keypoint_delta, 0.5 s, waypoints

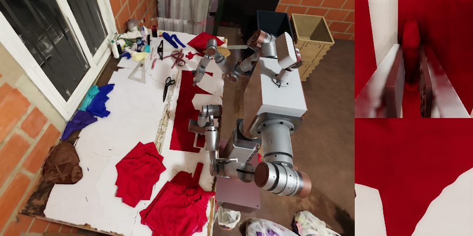R 136 1092 1076, -29 96 5, 19 1 98, 84. L 148 1170 628, 0 100 0, 98 0 -22, 9. Camera 1183, 0 83 55, 100 0 0

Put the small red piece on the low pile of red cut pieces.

R500500500 L495468495492499500509499496
